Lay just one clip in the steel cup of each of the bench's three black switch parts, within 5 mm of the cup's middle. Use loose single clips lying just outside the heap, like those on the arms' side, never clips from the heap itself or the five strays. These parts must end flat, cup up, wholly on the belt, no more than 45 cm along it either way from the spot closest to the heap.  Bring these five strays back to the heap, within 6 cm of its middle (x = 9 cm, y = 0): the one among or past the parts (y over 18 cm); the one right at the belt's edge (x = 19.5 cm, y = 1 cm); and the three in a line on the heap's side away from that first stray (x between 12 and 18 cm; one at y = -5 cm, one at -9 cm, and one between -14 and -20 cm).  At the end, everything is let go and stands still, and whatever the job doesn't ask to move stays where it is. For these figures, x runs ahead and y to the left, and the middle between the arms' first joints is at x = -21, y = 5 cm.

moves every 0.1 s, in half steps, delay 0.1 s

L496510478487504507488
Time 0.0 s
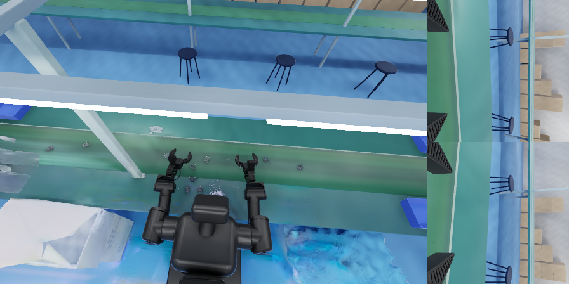C558 R565797416495528596600499506108e564791268 L449802426521529593598499478108e424794281

L494518454473510514488
L491514441471512517478e434486500
L488514435473510514483e434482500
L492512457483506512489
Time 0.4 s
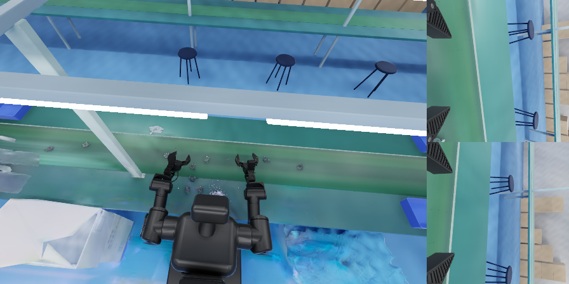C558 R565797416495528596600499506108e564791268 L447808415524550583596503471088e416793281

L492512457483508510485
L489520441475510514488
L490508459483506512491
L495506460485508509485
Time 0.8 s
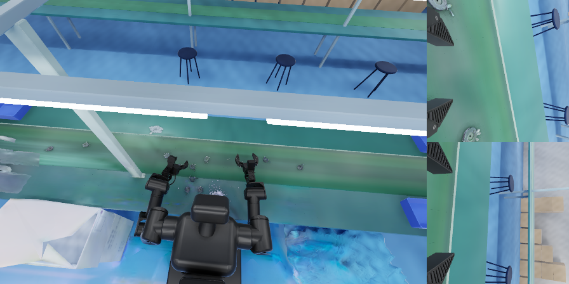C558 R565797416495528596600499506108e564791268 L445811406524562575594506466076e410790282

L493518442475510512488
L493508460483506510490
L497506462485508509484
L495520442475510512487
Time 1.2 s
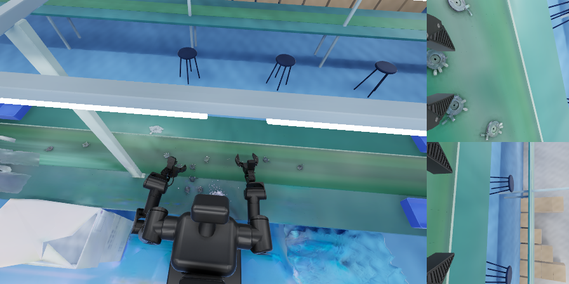C558 R565797416495528596600499506108e564791268 L444815395522574563591507460061e403787286

L495510460483508510490
L476514456479506514485e413438540
L473520444473508518488
L476516458479504514491e433436534
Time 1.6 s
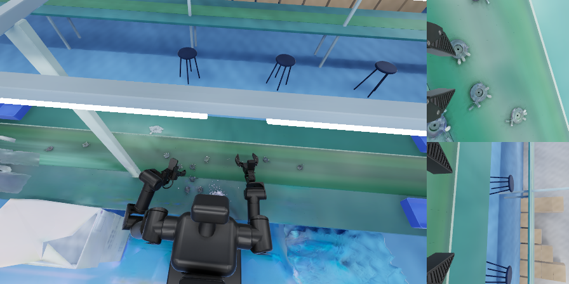C558 R565797416495528596600499506108e564791268 L444818385521584550588507453044e392779292

L478520450475506514485e443438535
L479526440471510517487
L487520461481506512490
L489520461481506512485
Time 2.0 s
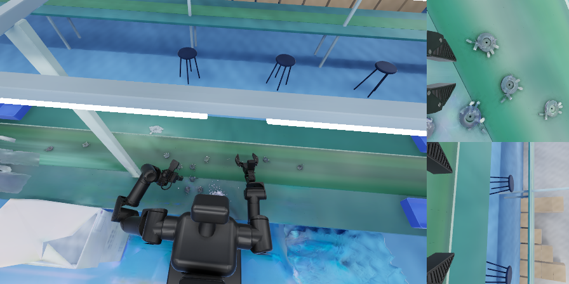C558 R565797416495528596600499506108e564791268 L441821375515592535585506447030e382767299

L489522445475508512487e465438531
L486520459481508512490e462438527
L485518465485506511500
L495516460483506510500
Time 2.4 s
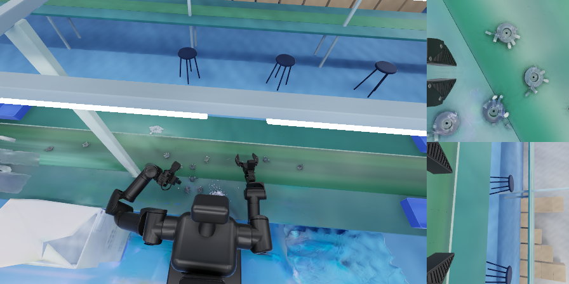C558 R565797416495528596600499506108e564791268 L440825366510597521582504442018e378759304

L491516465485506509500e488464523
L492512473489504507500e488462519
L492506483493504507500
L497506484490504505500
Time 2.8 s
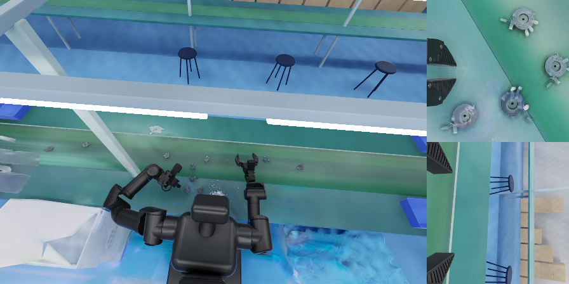C558 R565797416495528596600499506108e564791268 L439827360506599512580503439018e376754308

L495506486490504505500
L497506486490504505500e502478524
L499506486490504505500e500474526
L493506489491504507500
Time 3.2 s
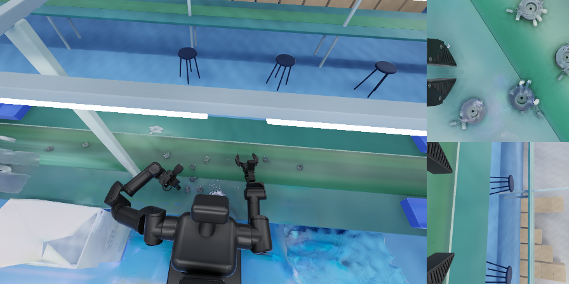C558 R565797416495528596600499506108e564791268 L438828357503600505578501437018e377752312

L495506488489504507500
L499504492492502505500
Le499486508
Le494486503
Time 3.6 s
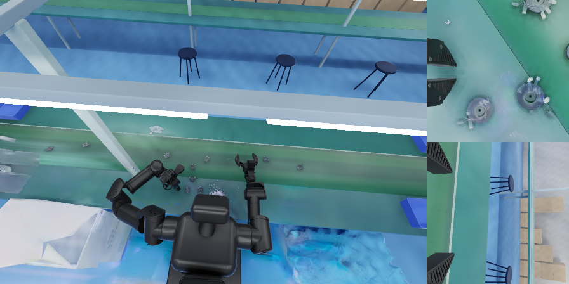C558 R565797416495528596600499506108e564791268 L438829355500600500577500436018e378750315

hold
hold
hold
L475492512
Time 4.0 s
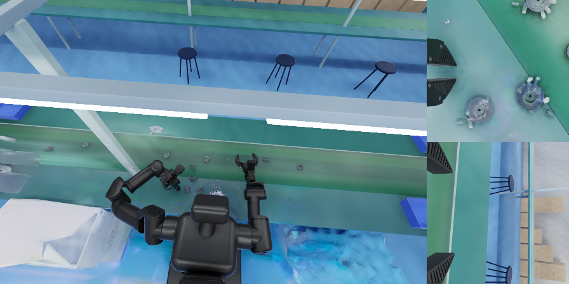C558 R565797416495528596600499506108e564791268 L438829355500600500577500436018e377748315

L450484524
L437488536
L446496531e485476491
L456500522e483470493
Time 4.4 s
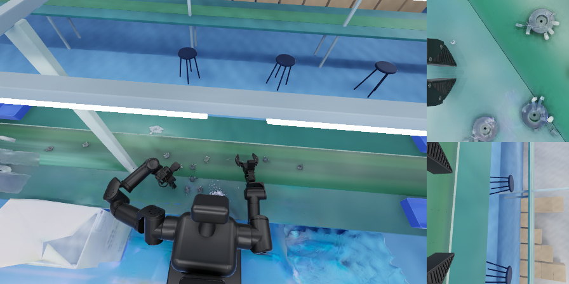C558 R565797416495528596600499506108e564791268 L429827360500600500576500436018e376746314

L464496519
L479498512
L485502509
L483502510
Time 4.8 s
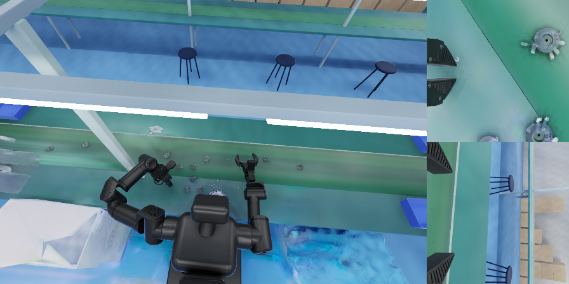C558 R565797416495528596600499506108e564791268 L422828363500600500577500436018e374742314

L485504507e490478497
L487502507e490474499
L486502505
L486504505
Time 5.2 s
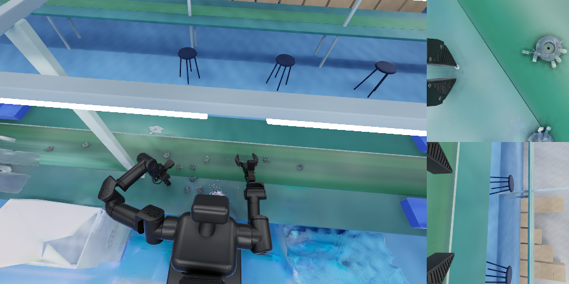C558 R565797416495528596600499506108e564791268 L419828365500600500577500436018e373739313

L487504507
L492502503
Le496484498
Le496484500
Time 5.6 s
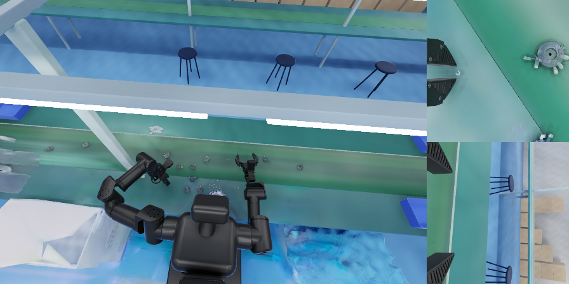C558 R565797416495528596600499506108e564791268 L417829366500600500577500436018e373738313

hold
hold
hold
hold
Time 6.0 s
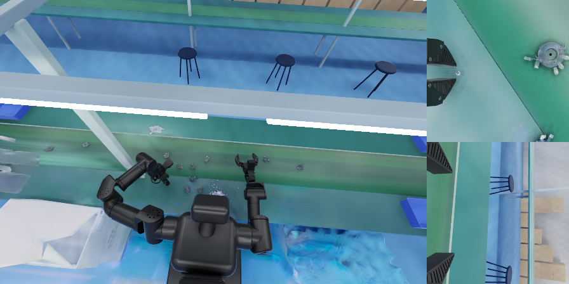C558 R565797416495528596600499506108e564791268 L417829365499600500577501436018e373737314

L504504504
L509508507
L511510509
L507506507
L503508506e500488504
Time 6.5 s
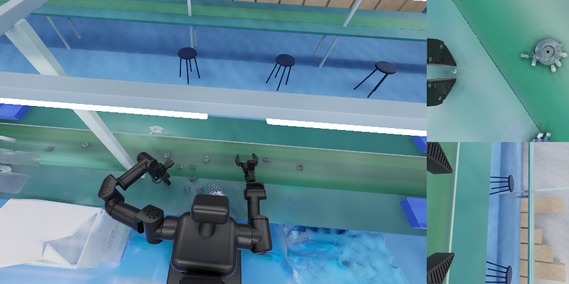C558 R565797416495528596600499506108e564791268 L419830366500600500577500436018e373738315

L503512506e499486506
L498512502
L496512502
L498514502
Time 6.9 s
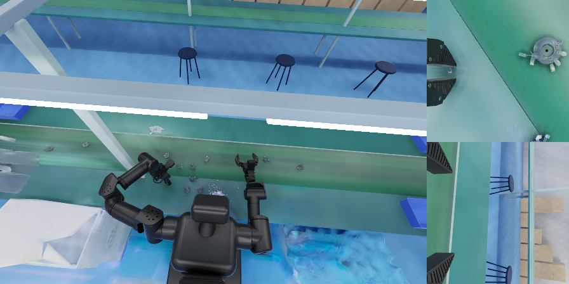C558 R565797416495528596600499506108e564791268 L419832367500600500577500436018e374737316

L500514500
L500516498
L500516500
L500516500e498492502
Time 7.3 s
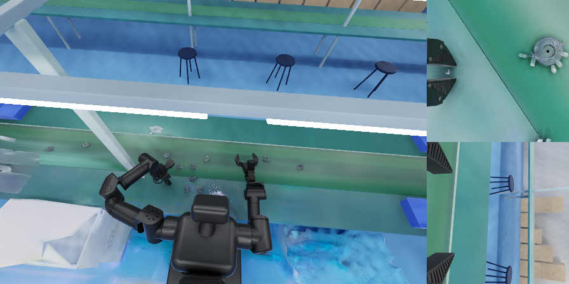C558 R565797416495528596600499506108e564791268 L419834367500600500577500436018e374737316

L500500500
L500500500
hold
hold
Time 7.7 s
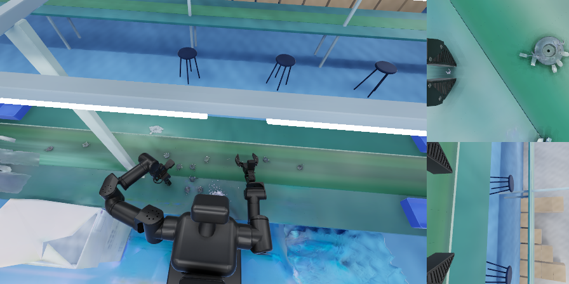C558 R565797416495528596600499506108e564791268 L419833367500600500577500436018e374737316

L500500504
L500502504502500498500
L500502502502500498482
L498502498502500500482
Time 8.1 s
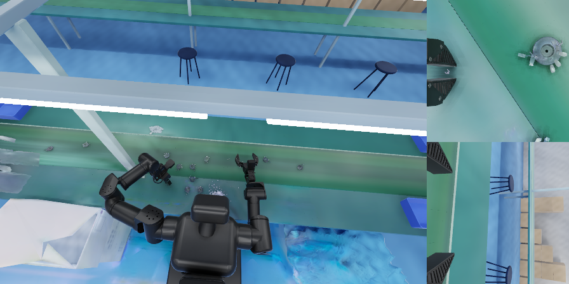C558 R565797416495528596600499506108e564791268 L419833367500600501577500436012e374737316

L500502498500500500487
L500502498500500500494
L500502500500500500494
L500500500500500500494
Le498490502
L500488500
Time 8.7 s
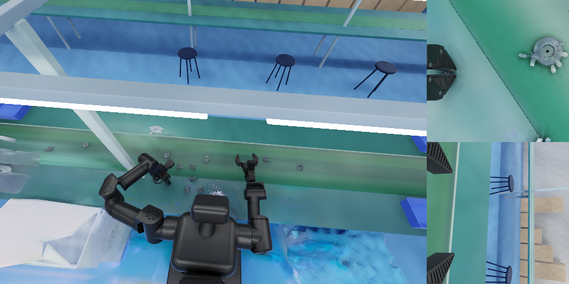C558 R565797416495528596600499506108e564791268 L419833367500600501577500436006e373737315

L500474500e496492498
L526472496
L557478491
L553488491
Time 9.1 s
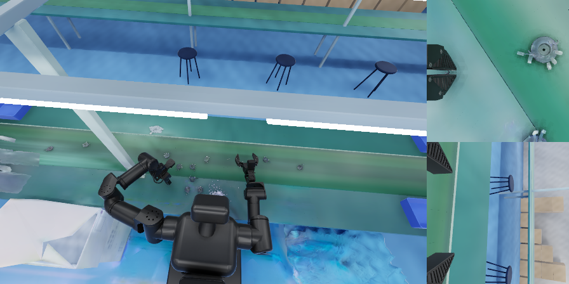C558 R565797416495528596600499506108e564791268 L425829365500600501577500436006e374736317

L550492494
L557494491
L573494486
L542496492e512490519
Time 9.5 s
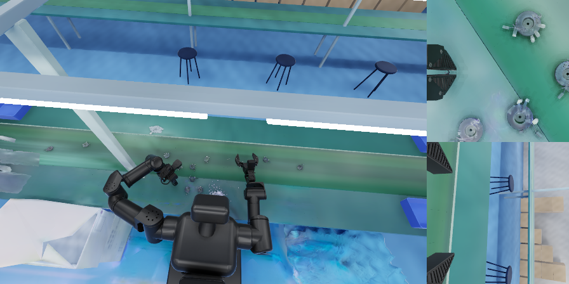C558 R565797416495528596600499506108e564791268 L435827364500600501577500436006e377738321

L543498492e514488521
L555496489
L575496482
L543498490
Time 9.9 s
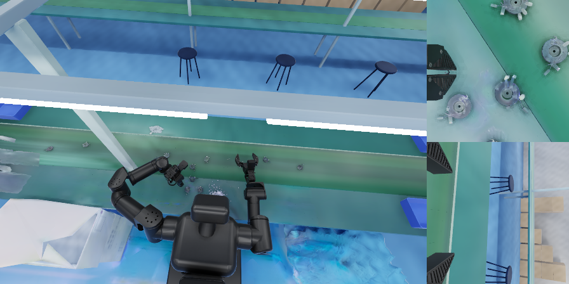C558 R565797416495528596600499506108e564791268 L448827361500600501577500436006e382738326

L543498490
L557498489
L575498482
L543500488
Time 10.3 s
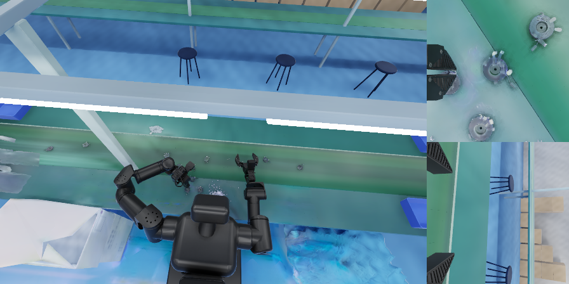C558 R565797416495528596600499506108e564791268 L459826359500600501577500436006e387740330

L543500488
L557500489
L575500482
L541500488
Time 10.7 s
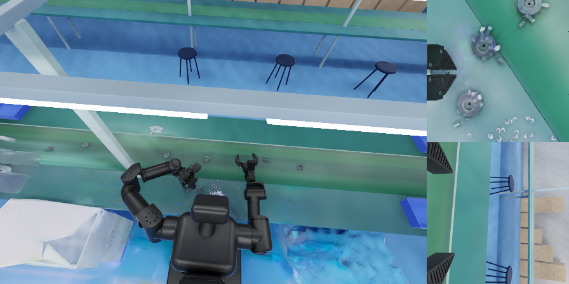C558 R565797416495528596600499506108e564791268 L470826356501600501577500436006e393742335

L541500488
L555502489
L575502482
L539504489
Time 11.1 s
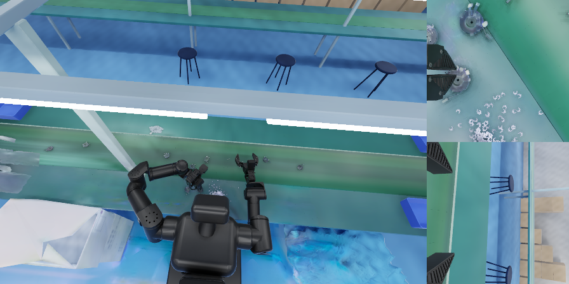C558 R565797416495528596600499506108e564791268 L481826354501600501577500436006e400744339

L539506489
L553508489e544492526
L573506480e561490531
L538504493
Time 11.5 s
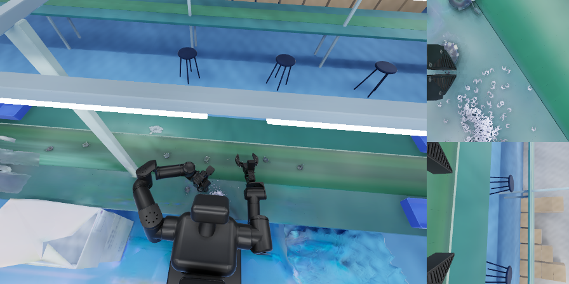C558 R565797416495528596600499506108e564791268 L491827351501600500577499436006e408746342

L538506493
L552510494
L553510485
L537516491e541488515
